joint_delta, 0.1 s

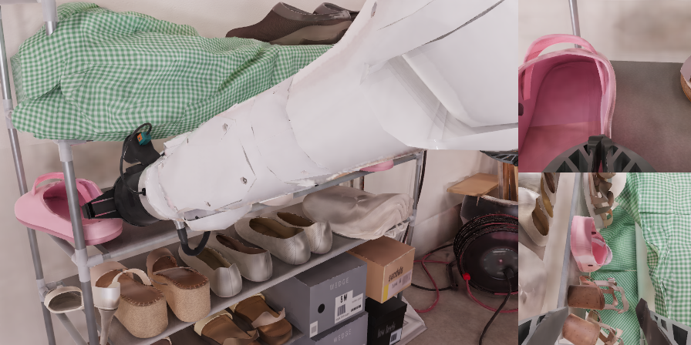R joints -121 -35 74 -89 -65 -19 -44, 326 -245 101, 75 65 -9, 6 7 100, 50. L joints 106 -42 -86 -80 -53 -5 7, 454 504 57, 90 21 -38, 23 -97 -1, 4. Camera -169 640 295, 81 -51 -29, -53 -85 1

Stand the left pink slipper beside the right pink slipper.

R500500500500500500500501 L513498497487502493509496
